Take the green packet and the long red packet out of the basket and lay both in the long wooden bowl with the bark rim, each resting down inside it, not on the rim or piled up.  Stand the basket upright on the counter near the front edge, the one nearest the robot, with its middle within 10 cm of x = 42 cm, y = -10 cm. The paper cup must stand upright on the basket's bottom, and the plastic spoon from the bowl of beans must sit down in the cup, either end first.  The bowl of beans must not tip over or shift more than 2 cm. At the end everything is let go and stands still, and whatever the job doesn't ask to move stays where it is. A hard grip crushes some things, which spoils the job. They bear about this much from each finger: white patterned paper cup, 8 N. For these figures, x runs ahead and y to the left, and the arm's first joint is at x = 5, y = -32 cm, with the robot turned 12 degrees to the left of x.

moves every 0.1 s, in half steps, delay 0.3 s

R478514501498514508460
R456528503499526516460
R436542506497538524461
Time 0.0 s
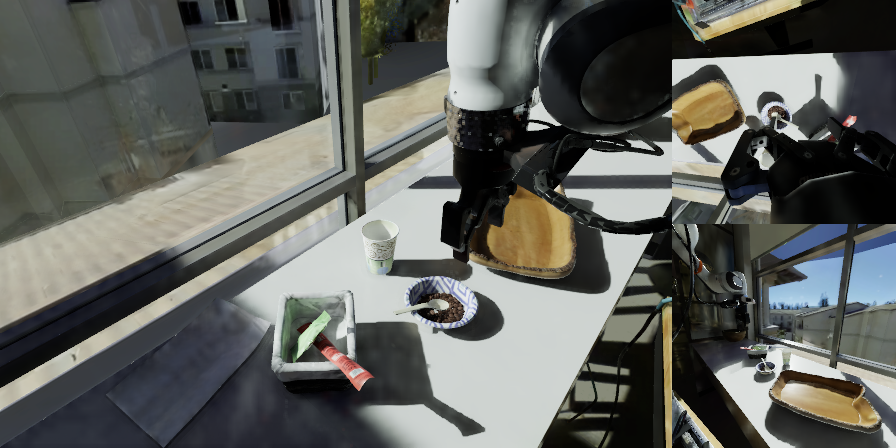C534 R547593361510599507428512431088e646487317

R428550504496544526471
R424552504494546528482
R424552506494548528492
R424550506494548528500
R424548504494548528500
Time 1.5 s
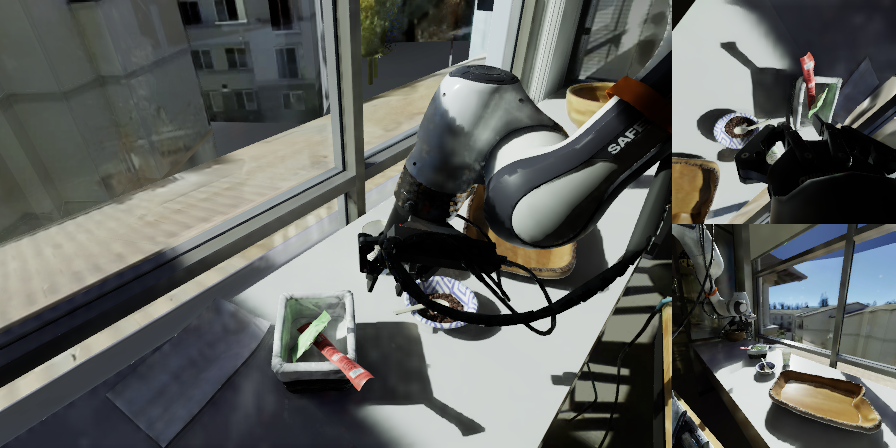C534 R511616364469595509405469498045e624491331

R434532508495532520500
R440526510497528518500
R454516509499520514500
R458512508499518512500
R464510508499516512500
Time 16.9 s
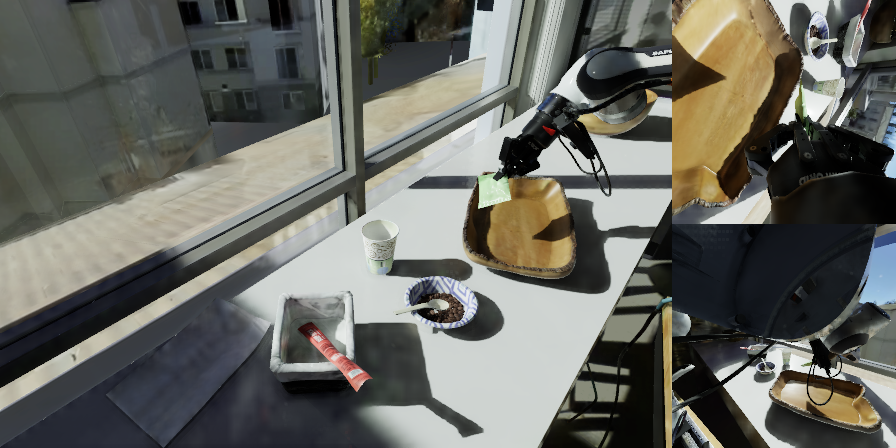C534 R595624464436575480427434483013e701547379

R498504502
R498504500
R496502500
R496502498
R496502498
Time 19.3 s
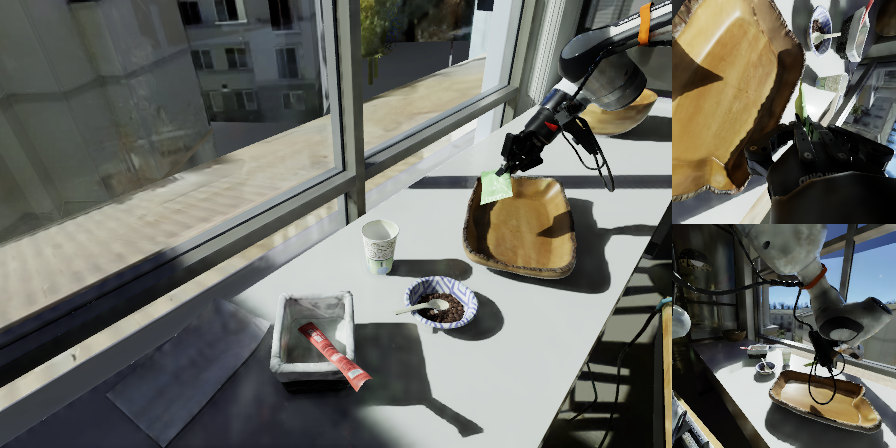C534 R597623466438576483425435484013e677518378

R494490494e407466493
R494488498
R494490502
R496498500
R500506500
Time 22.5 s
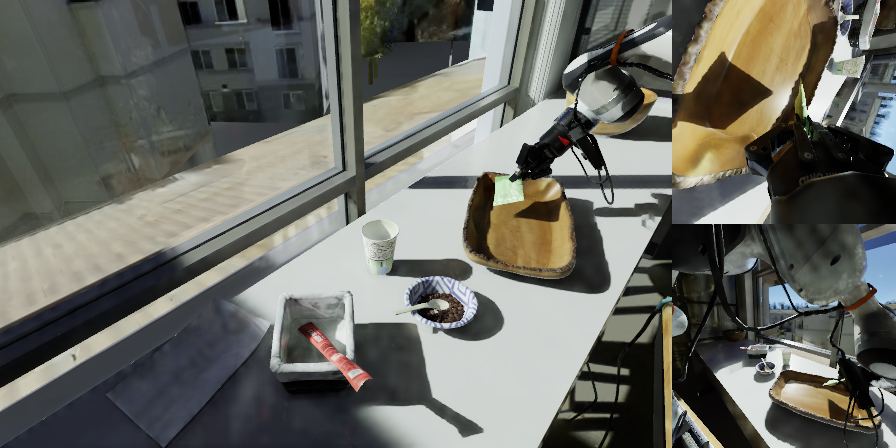C534 R615639486430570485432429484013e667532392

R515524509500494496490
R514522507500494496490
R514522507500494496490
R514520507500494496490
R512516503500496494490
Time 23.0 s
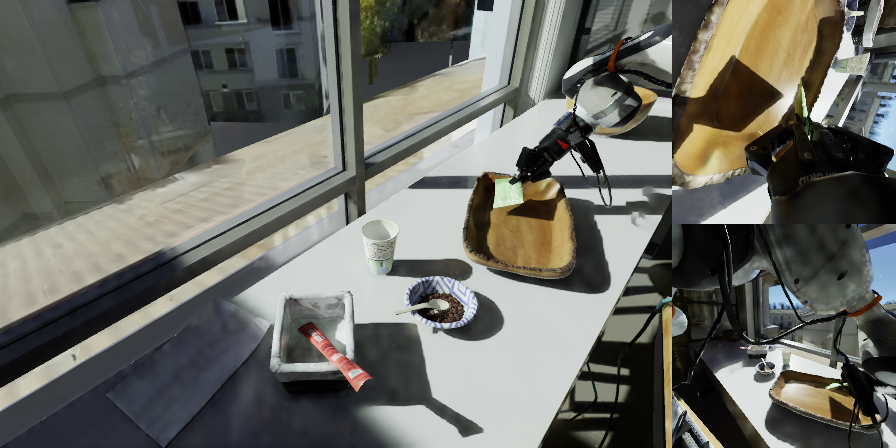C534 R617643489430570485432428484013e668537394

R510512501500496494490
R508508500500496494490
R506504498500496494490
R506504498500496494490
R506504498500496494490
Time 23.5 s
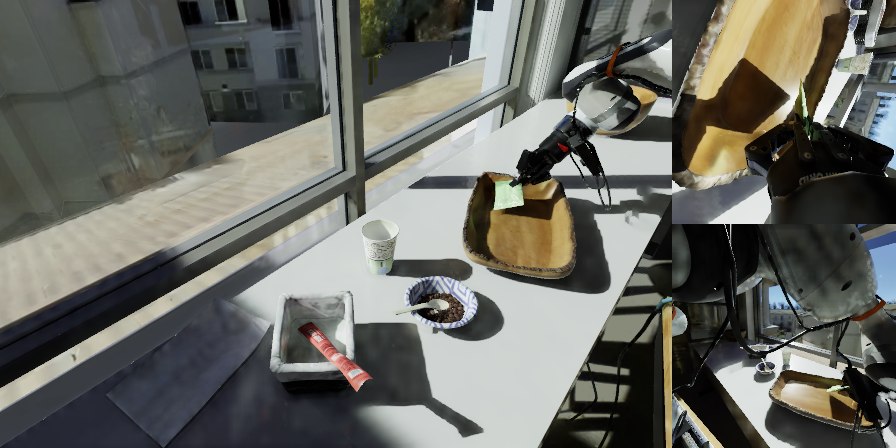C534 R618645490430569484432428484013e668540395

R506504498
R504502498
hold
hold
hold
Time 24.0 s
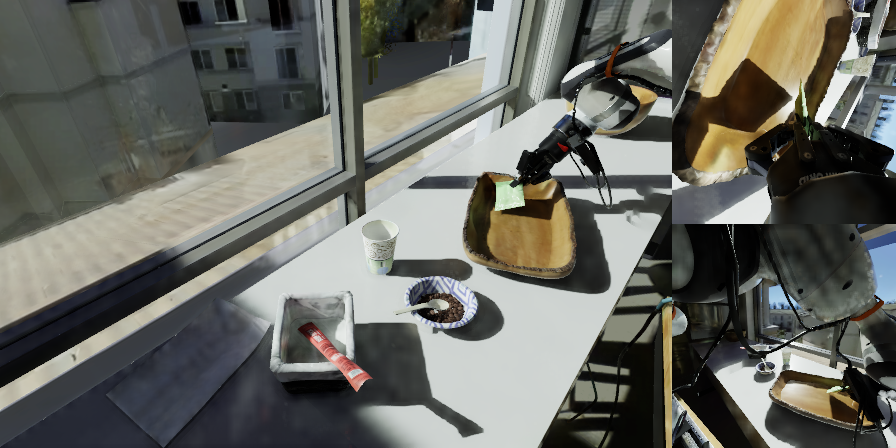C534 R618645490432571483431430483013e668540395

hold
hold
R500500500500500500540
R500500500500500500540
R500500500500500500540
R498500500500500500531
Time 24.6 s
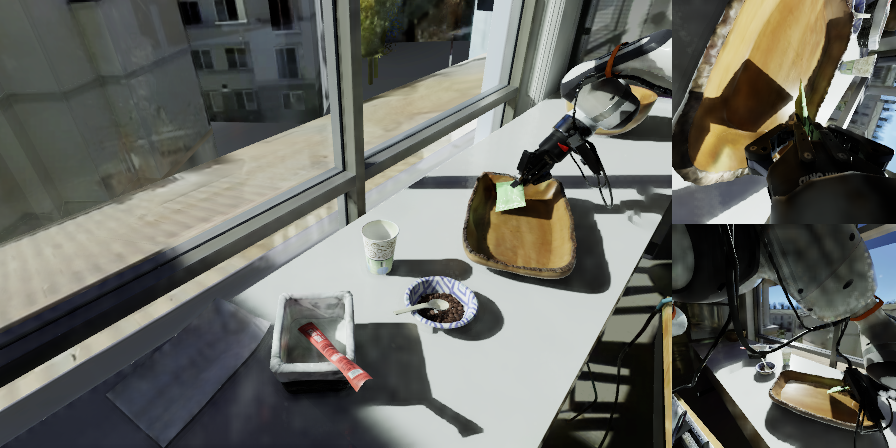C534 R619645490432571483431430483013e668540395

R498500500500500500521
R498500500500500500512
hold
hold
hold
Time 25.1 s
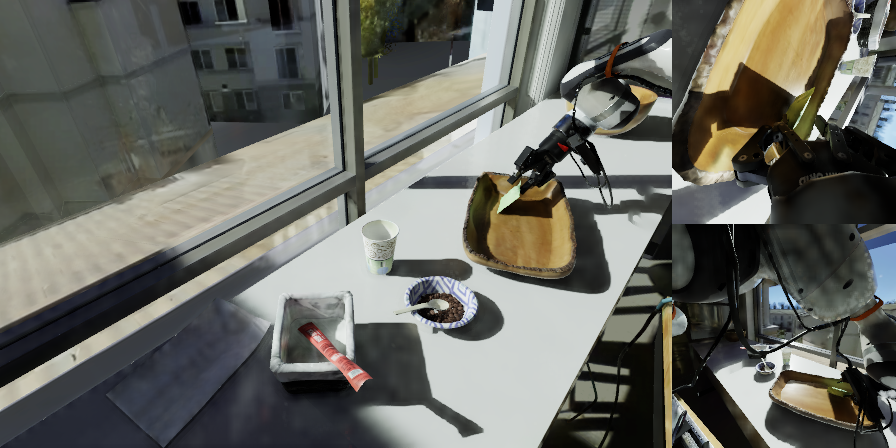C534 R619645490432571483431430483054e668540395

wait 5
R518482505
R535462508
R540440506
R540424502
R521414489
R503410478
R484408467
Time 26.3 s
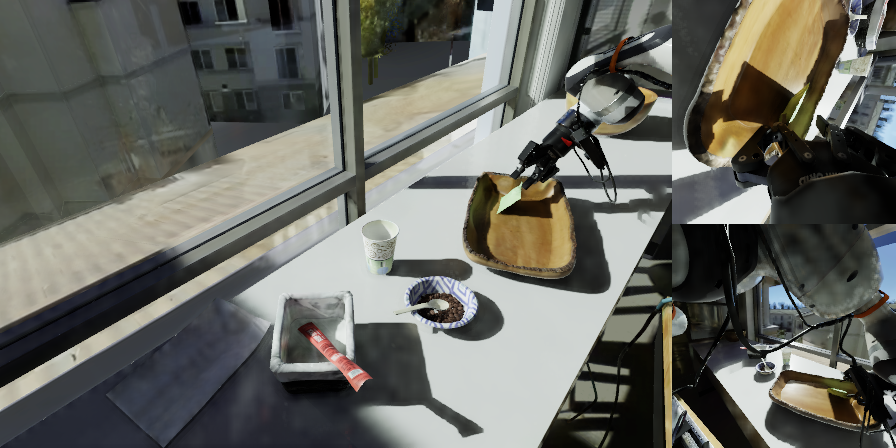C534 R622641491432571483431430483055e668539395

R472410460
R478434459
R486458465
R494478470
R499488476498504506500
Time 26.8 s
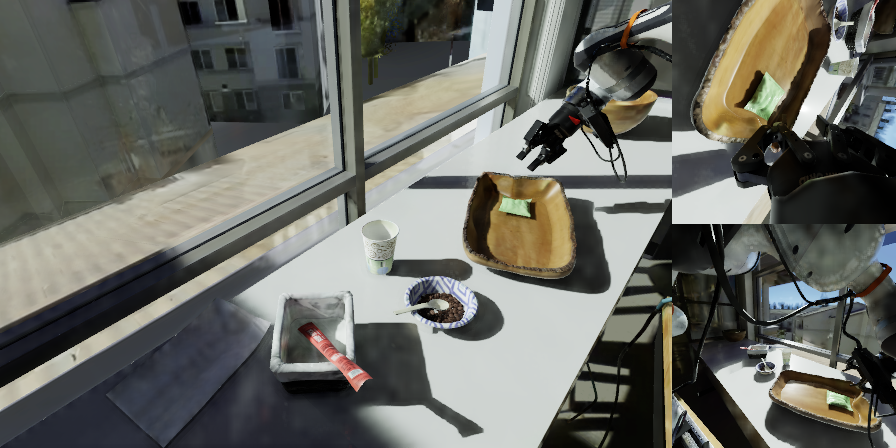C534 R622627491433572483430431482055e668532392

R499492482498504506500
R497492486500502506500
R495492490
R494496496
R494500500
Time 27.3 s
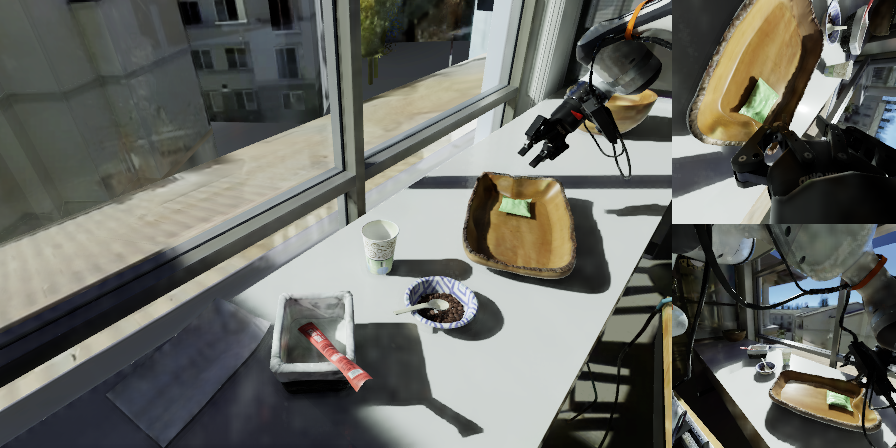C534 R621624488433572482430430483055e668528389

R498502504
R500504506
R500504506
R500504506
R500502504
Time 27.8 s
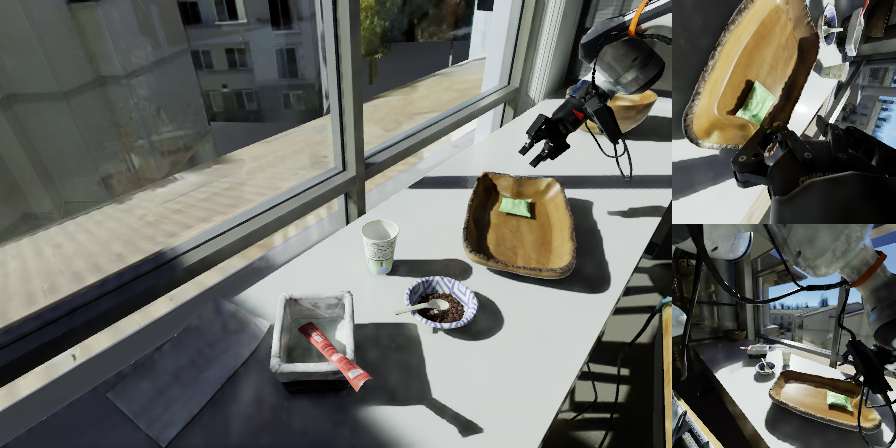C534 R620622486432571482431429483055e668526388

R500502504
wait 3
R492504500e496502502
R474506496496498496500e484500505
R441510485494496492500e468498508
R404514472489492487500e446494509
R371520456485490479500e424488508
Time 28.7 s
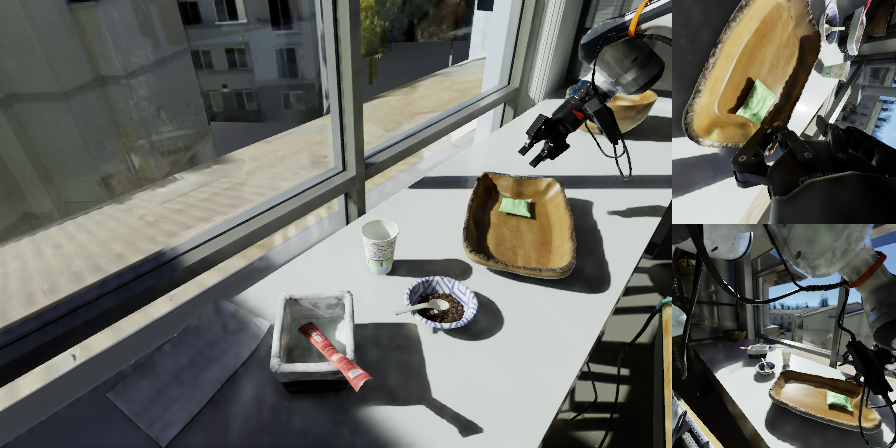C534 R620623486432571483431430482055e667526388

R346522439482488471500e404484506
R329524420482486465500e388476499
R320524400483484457500e375470487
R315522381485482453500e366466476
R314518363489482449500e362462462
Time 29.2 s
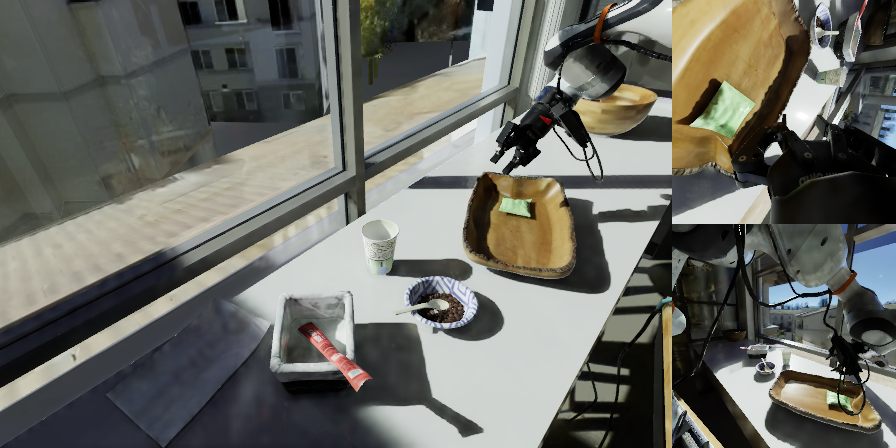C534 R597625480436572473430431482055e657526390

R317516347495482446500e361460448
R322512330501482446500e364458434
R331508316505484448500e369456420
R344504305509484449500e376456407
R358500298515486451500e388458396
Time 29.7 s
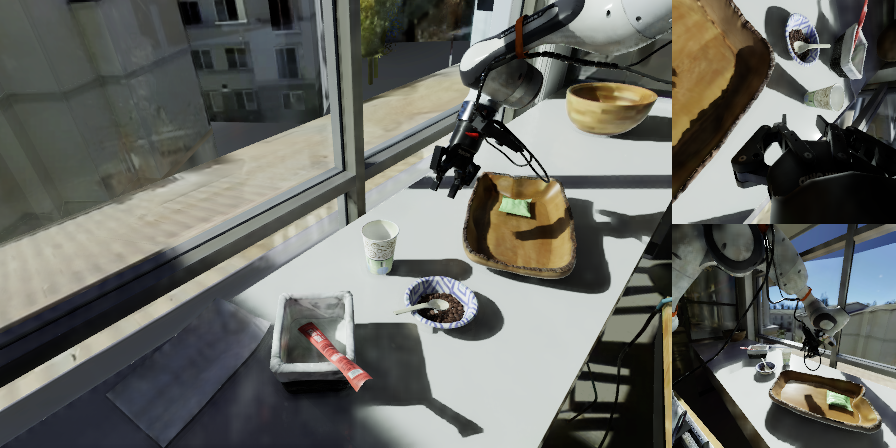C534 R559629459456580460420445478055e634523387

R374496293519488455500e401458388
R390492292524488459500e415458383
R408488293526490464500e431460380
R424486298528490468500e445462381
R441484307529492474500e459464384
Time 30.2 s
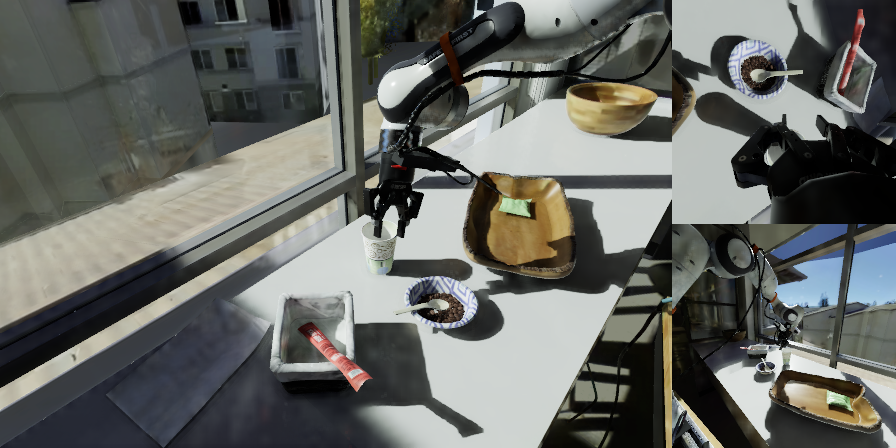C534 R519630414486590459412470464055e608516370

R455482320529494478500e472466391
R470482337527494482500e482470399
R482482357525496484500e491472410
R491484380523498489500e498476424
R498486404521498491500e502480438
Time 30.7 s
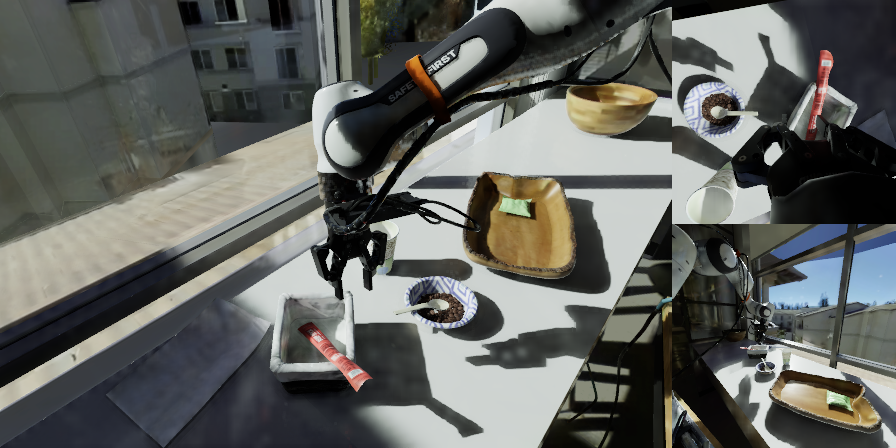C534 R500627371503595470412488453055e597511349

R504490432520500493500e505482452
R508492463516502495500e506486468
R510494491514502495500e507490482
R513496509512504495500
R511498515510504495500
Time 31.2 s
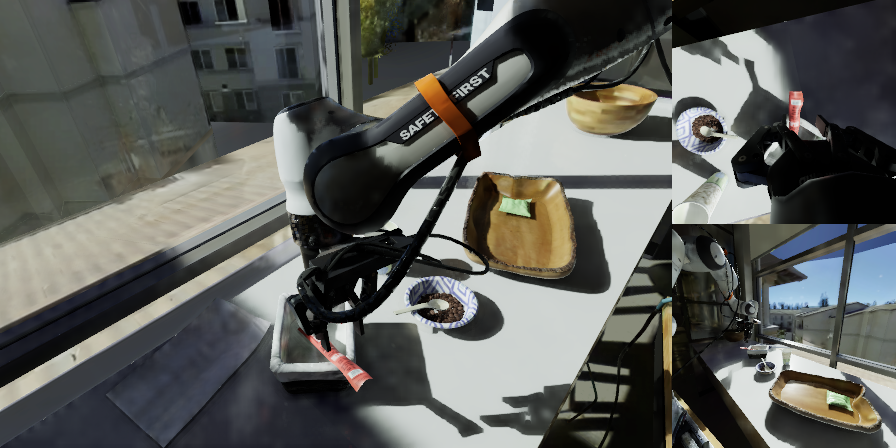C534 R496625346508597478414496449055e595508336

R511498515510504495500
R511498511508502496500
R509498510508502496500
R508498506508502498500
R506498502
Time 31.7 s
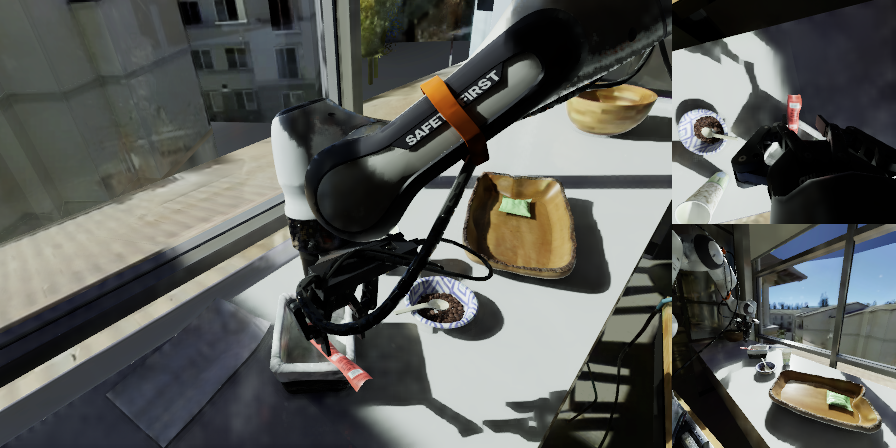C534 R496624345509598480414497449055e596507334

R504498500
hold
hold
hold
hold
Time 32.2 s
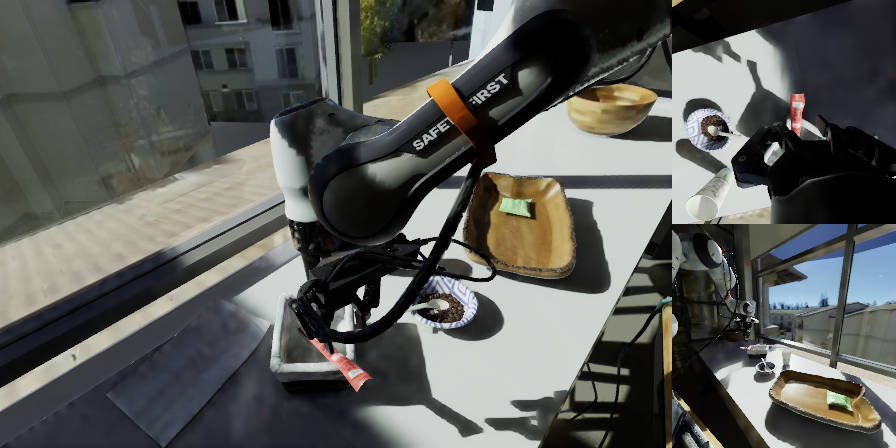C534 R497624346510598484413500450055e596507334

hold
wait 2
R502524494
R503546488498496500500
R505562486
R503566484
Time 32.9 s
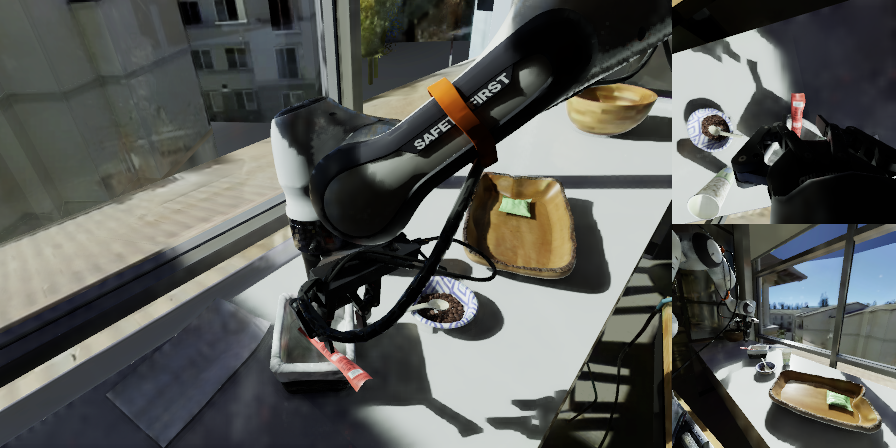C534 R497624346510598484413500450055e596507334

R499562486498494500500
R497544488498494500500
R495536490496494500500
R494530492496494500500
R494528492496494502500
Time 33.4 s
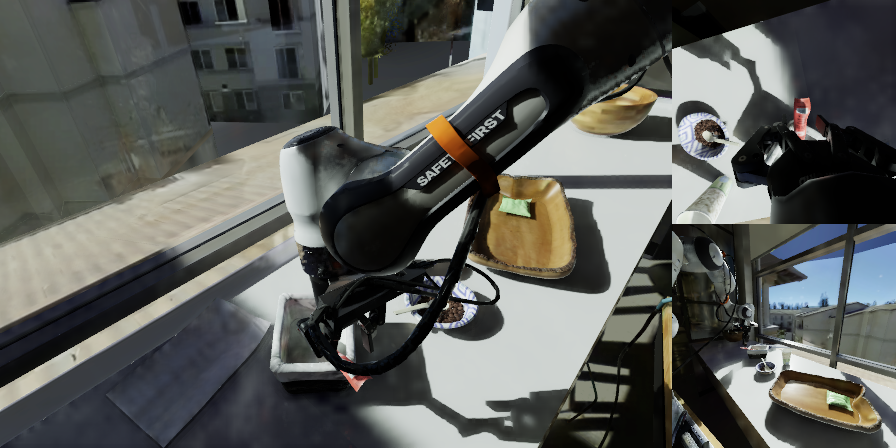C534 R499632345510598485413501450055e594508333

R494528492496494502500
R493528490496494502500
R495528490496494500500
R493528488496494500500
R493522490496494500500
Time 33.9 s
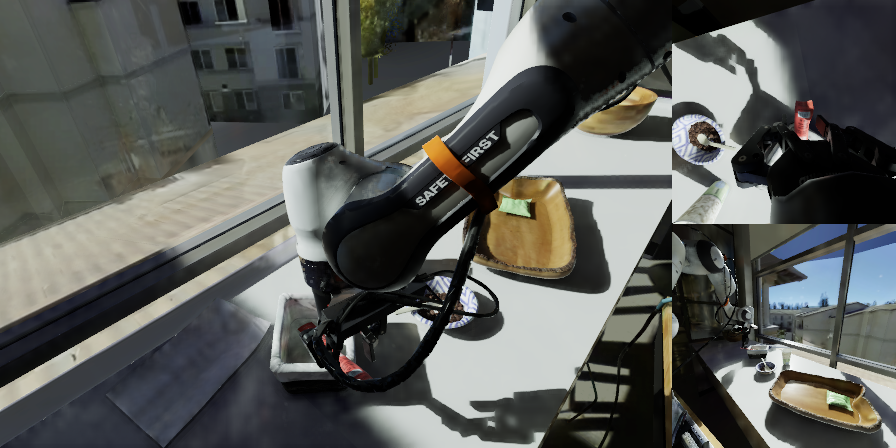C534 R499637344510598485414501449055e593510333

R492518492496494502500
R492512494496494502500
R492510494496494502500
R494508494496494500500
R494508494496494500500
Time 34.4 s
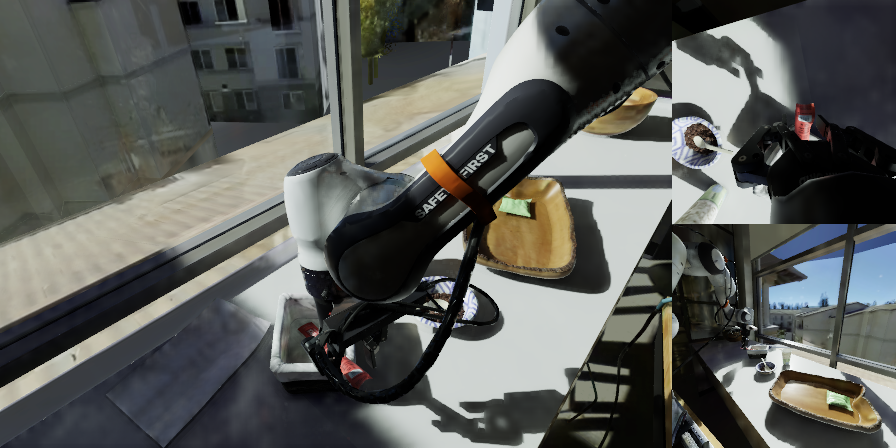C534 R500640343511598485414502449055e591511333

R494508496
R492506498
R492504500
R492500502
R494498500
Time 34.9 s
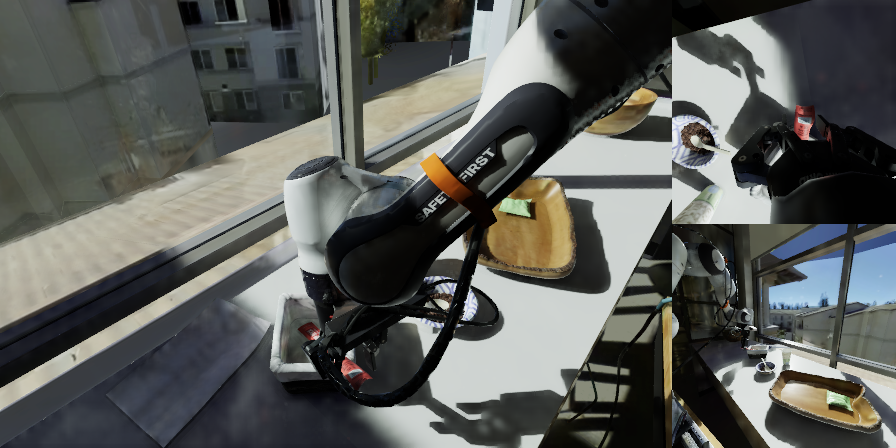C534 R500641342511598485415501447055e591511333

hold
hold
R502498496
R504500496
R504500498
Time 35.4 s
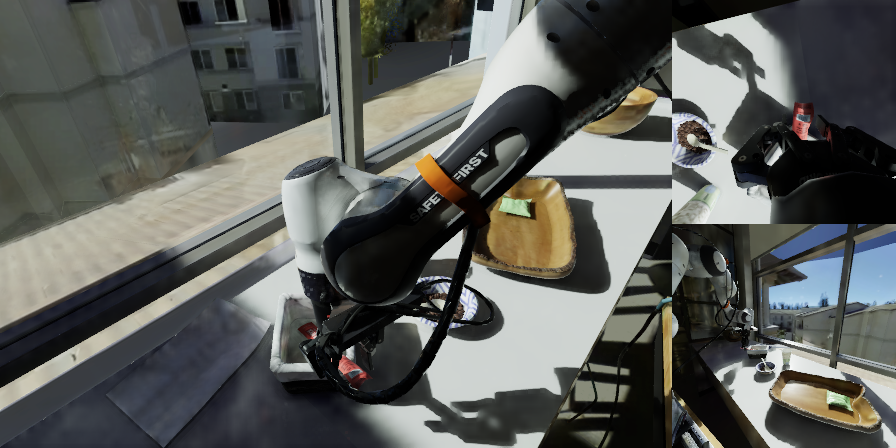C534 R498641343510598484416500446055e590512334

R504500498
R504498498
hold
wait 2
R504498500500500500460
R502498500500500500460
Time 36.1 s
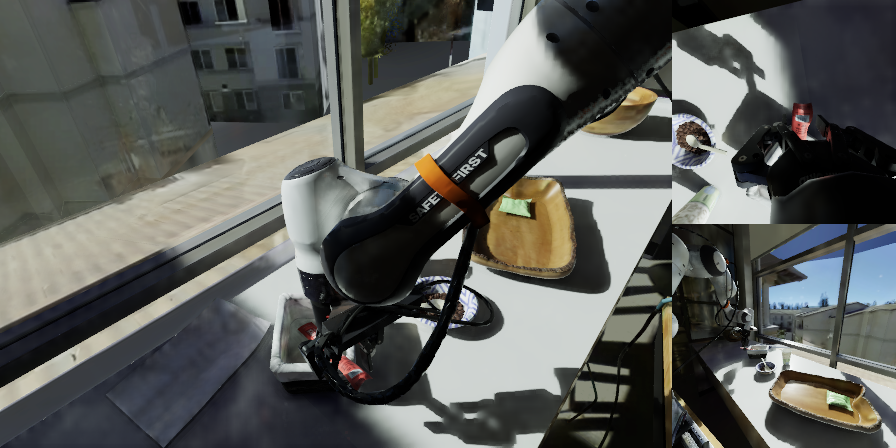C534 R498641343510598484416500446055e590512334

R502498500500500500460
R502498500500500500460
R502498500500500500469
R502498500500500500478
R502498500500500500479
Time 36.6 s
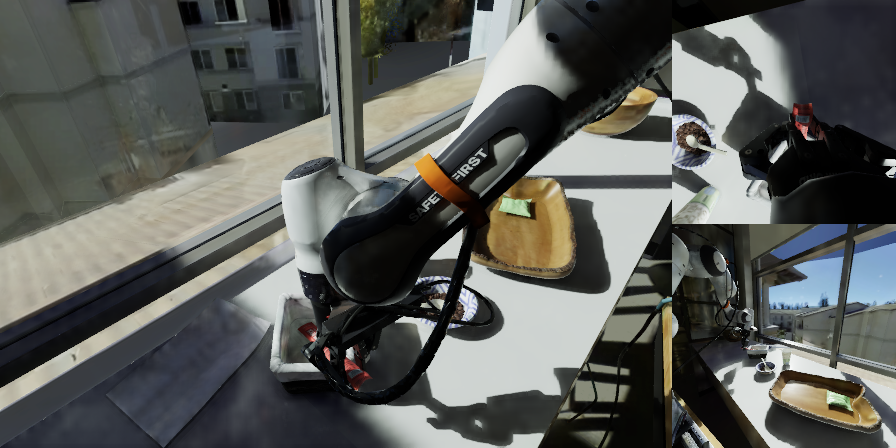C534 R499641342510598484416500447027e590512334

R502498500500500500480
R502498500500500500480
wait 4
R502474504512500507490
R504450506525500517490
R509428514537500524490
R515418517546502527490
R525414521548504529490
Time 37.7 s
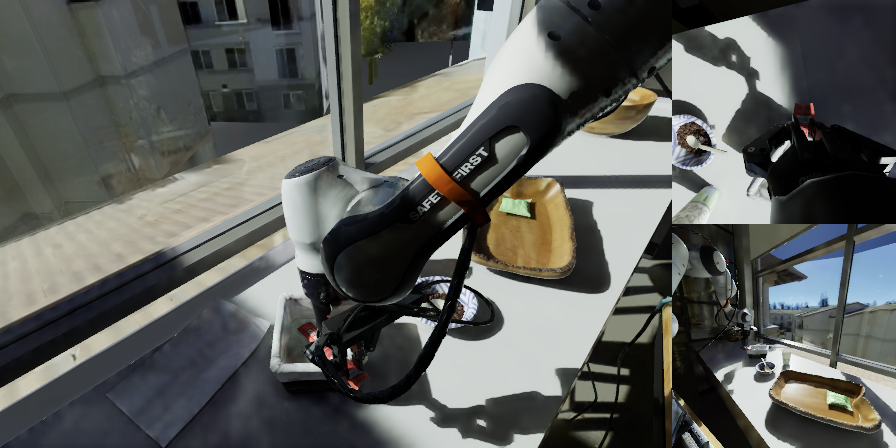C534 R498640342510598485416500446021e592511333

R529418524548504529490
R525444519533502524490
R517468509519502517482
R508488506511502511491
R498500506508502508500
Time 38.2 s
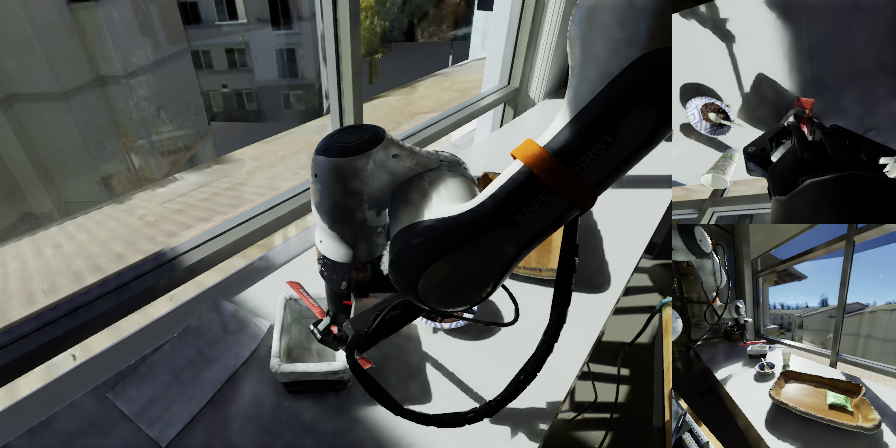C534 R500626346496599510416502446014e603501327

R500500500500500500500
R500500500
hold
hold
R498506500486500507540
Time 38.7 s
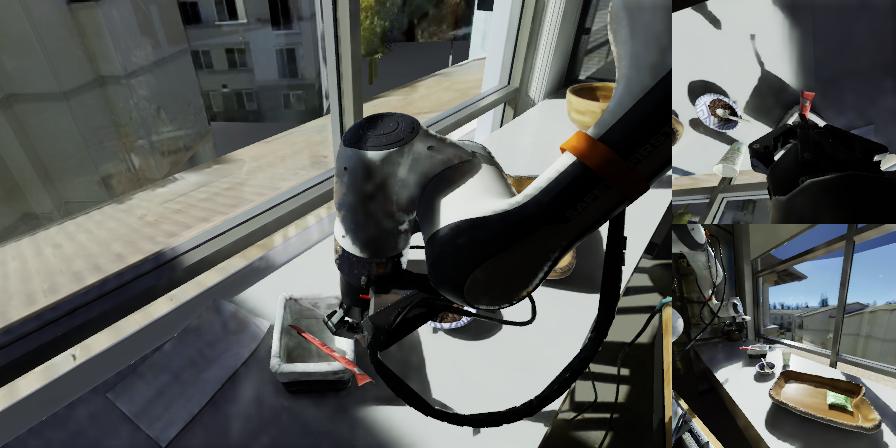C534 R503623347493599514416502446001e608497326

R496514500473500514540
R494520502461500520540
R494522506455500523540
R492522504455498525531
R488520501455498525522
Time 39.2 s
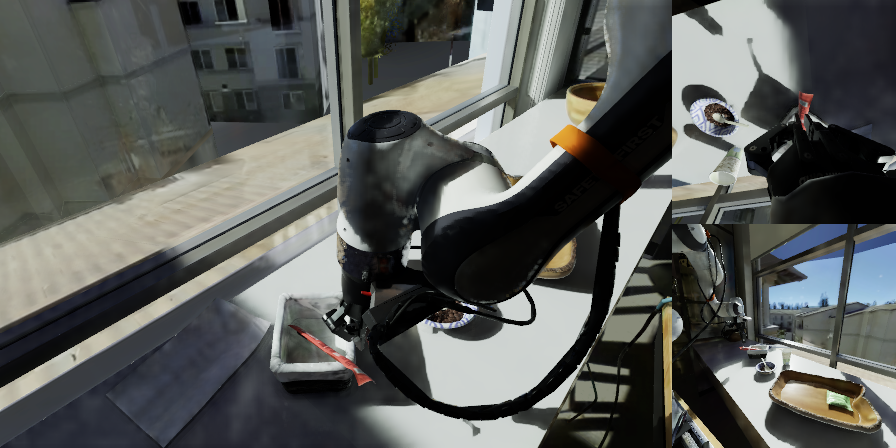C534 R503624346491599506415495448019e608497327

R486522497457498527512
R482526497457500527500
R480536495467500522500
R478546493475498516500
R473552486484498509500
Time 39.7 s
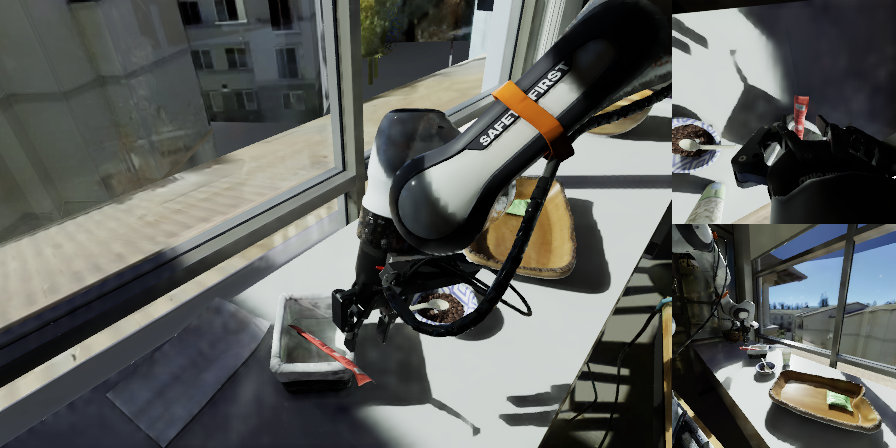C534 R503627347477594476417468454056e609498333

R467552480490498505500
R463546480494498504500
R463534488
R465530492
R468526496
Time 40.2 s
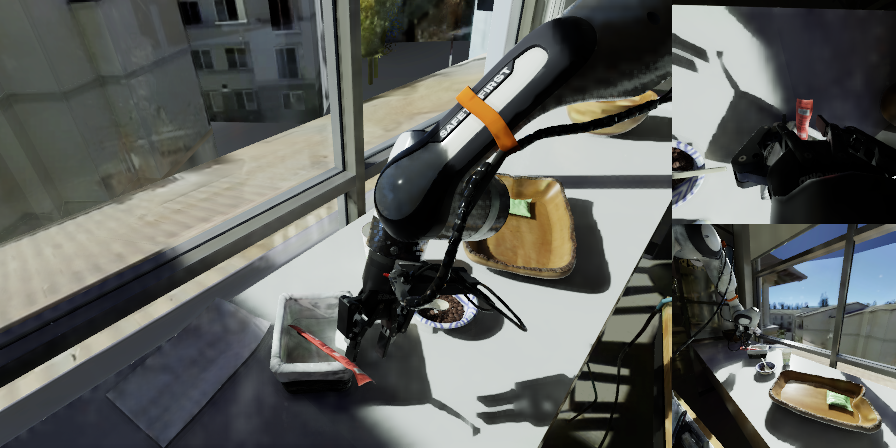C534 R503635346471588463419457459056e605501338

R470526496
R470526496
R470526496
R470528496
R472524498
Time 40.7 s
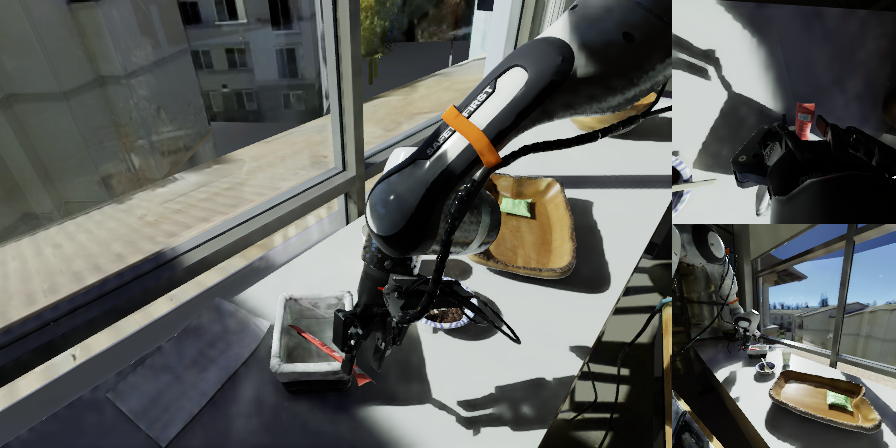C534 R501639343471588462420456459056e602504340

R474520498
R476514499
R476510501
R476508501
R478508501
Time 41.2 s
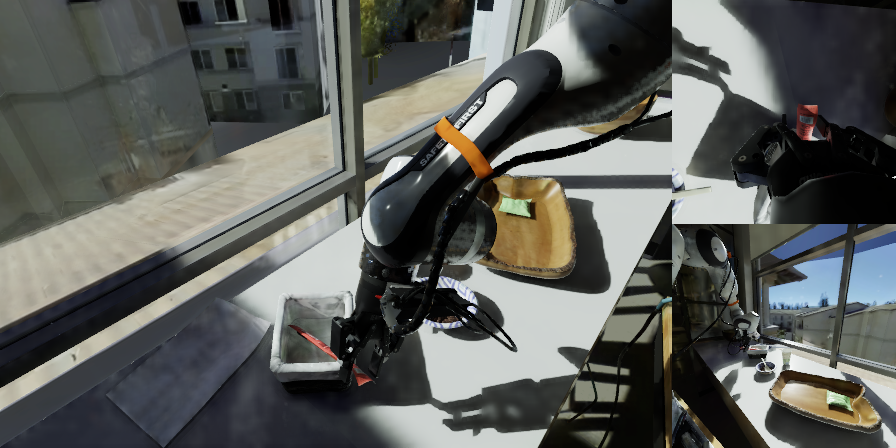C534 R500642342471588462420456459056e600505340

R482510501
R488508501
R494506502
hold
hold
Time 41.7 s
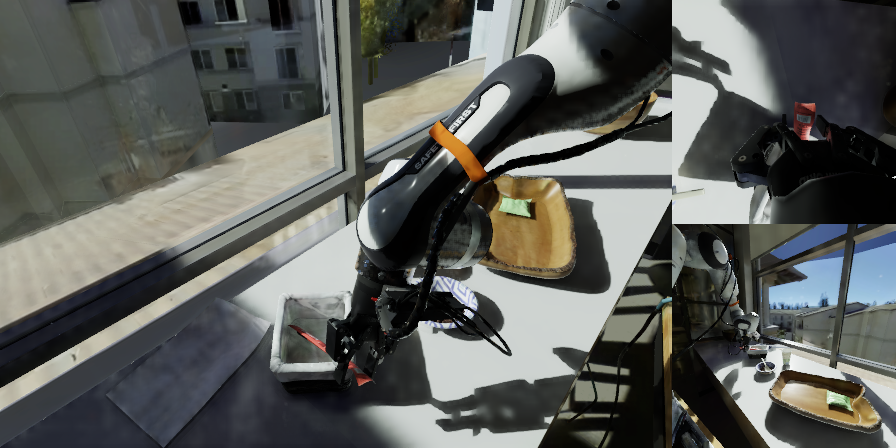C534 R498642342470588463420455459056e599506341

R502496500
R502496498
R502496498
R502496498
R502496500
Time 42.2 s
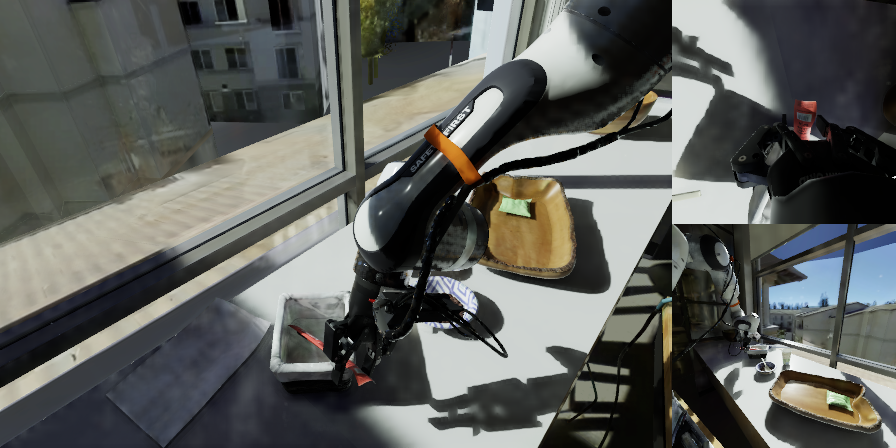C534 R497643343469587463421455460056e598507341

R502496500
R502496500
R502496500
R502496500502500500460
R502498500502500500460
R504498500500500500460
R504500500500500500460
R504500500500500498469
R504500500500500498478
R504500500500500498481
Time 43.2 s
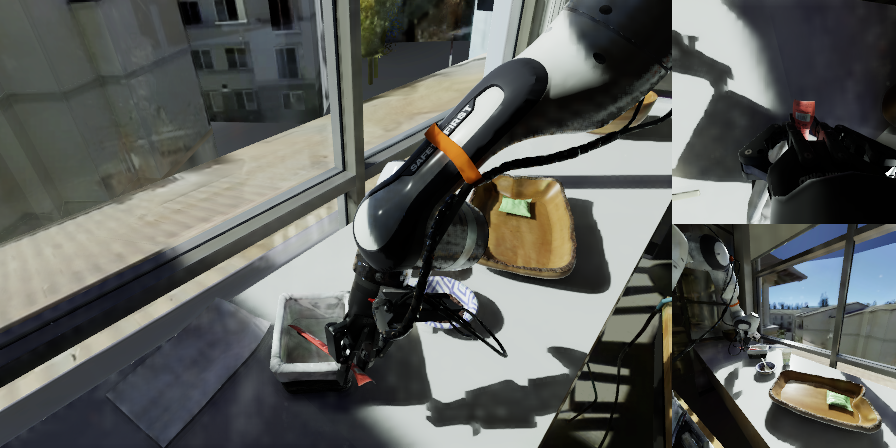C534 R497643343469587463421454459027e598507341

R504500500500500498482
R504500500500500498482
R504500500
R504500500
R504500500
R504500500
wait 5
R502494498506498498490
R502486500512498495490
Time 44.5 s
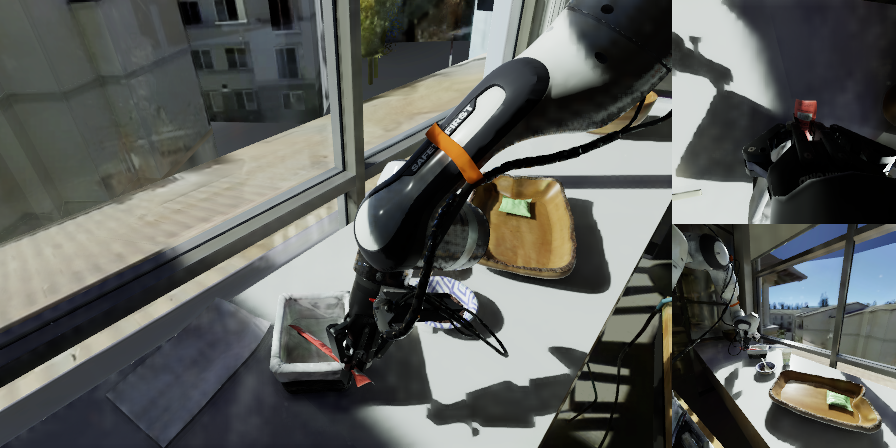C534 R497643343469588463420455460019e598507341

R500480500516498495490
R500474498518498495490
R500474500520500497490
R500476504520500497490
R500478508520500497490
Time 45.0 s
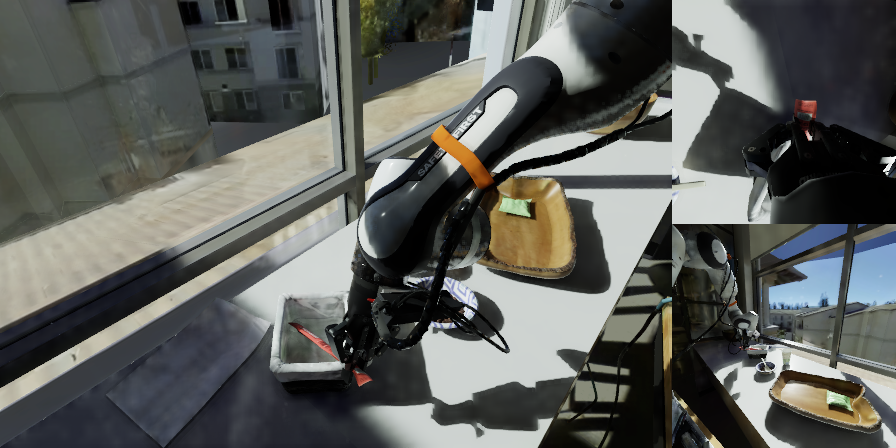C534 R498641343473590467420459456019e599506339

R499478510520500499490
R501472512528498496490
R501464514534498494490
R503452516544496491490
R507444514547496489490
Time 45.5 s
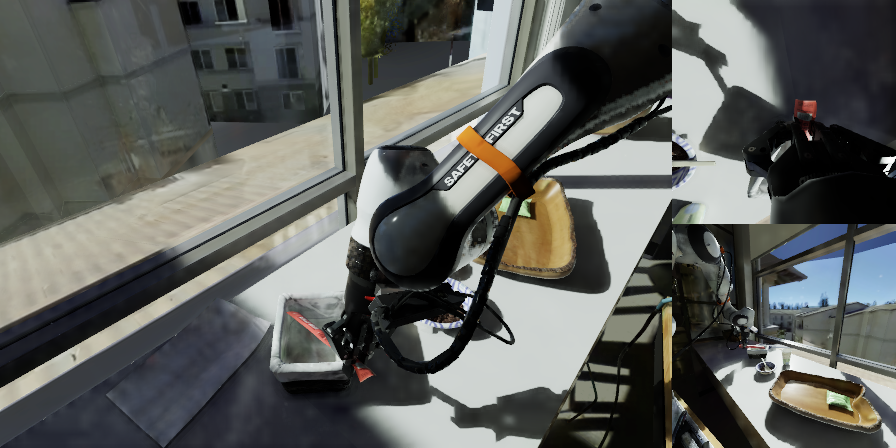C534 R499637343478595477419469451018e601503333

R511438513547494487490
R515438513547494487490
R511456509531496490490
R504476506518498495490
R498492502506498498490
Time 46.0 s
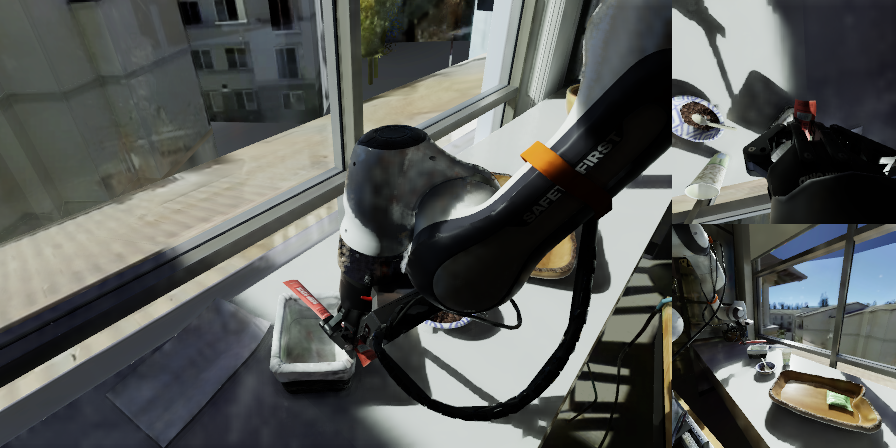C534 R500628346486599505419492442018e605499326

R494502502
R494504500
R492504496
R492504496
R492504496
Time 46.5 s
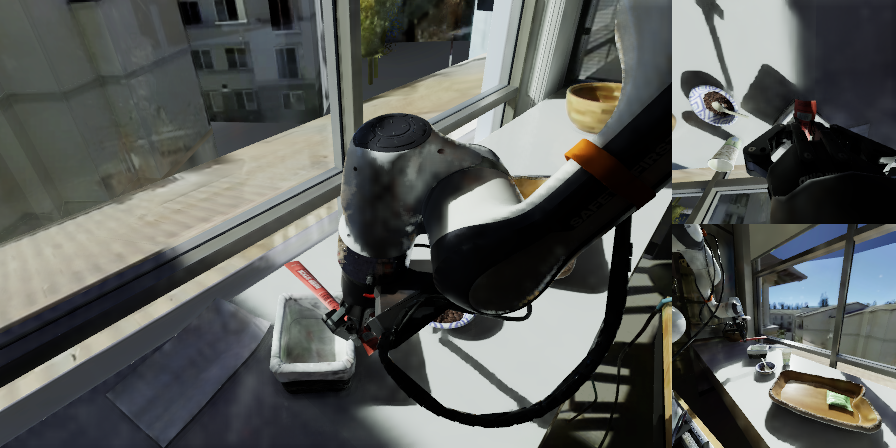C534 R502623348489598515419500442018e608497324

R492504496
R492502498
R492502500
R494502500
R496500500
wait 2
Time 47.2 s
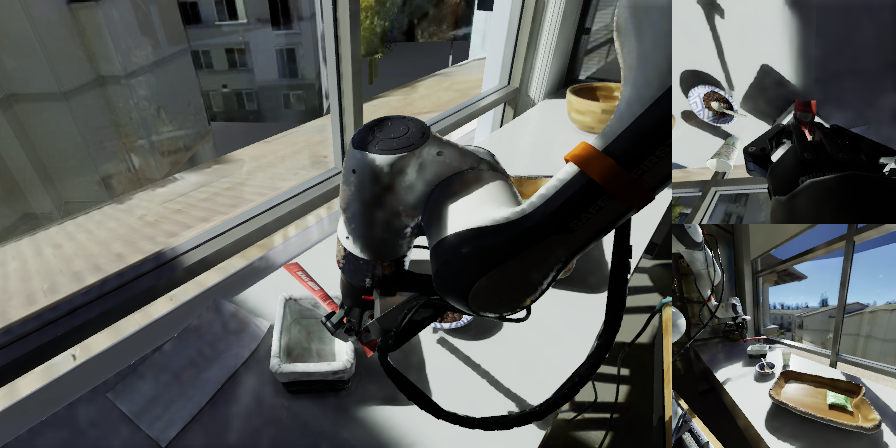C534 R502623347489598516419500441018e608497323

hold
hold
hold
hold
R523500519500508500490
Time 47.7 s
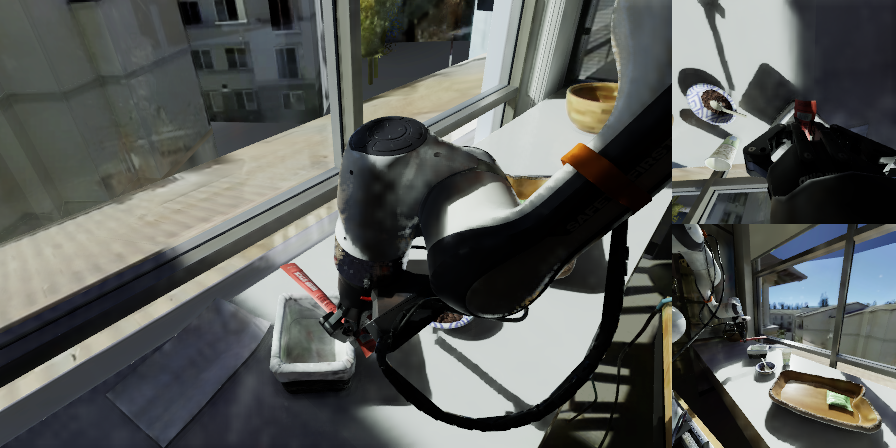C534 R501623347489598516420501440018e608497323

R546500535500514500490
R567500548500520500490
R581498555500526502490
R589492553500528504490
R589490551498528506490
R589490547498528506490
R587492547498528508490
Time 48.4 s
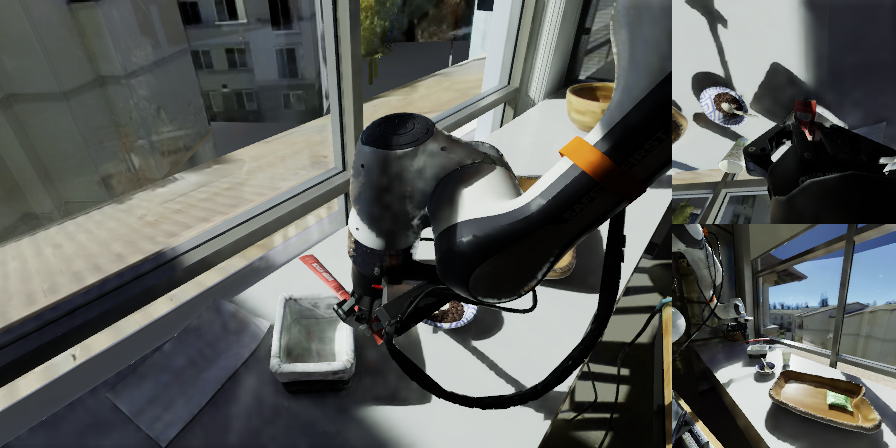C534 R508625355493598517416503447018e610496325

R585496545500530508490
R583498545501530510490
R583498543501528510490
R581498543499528510490
R581498543499528510490
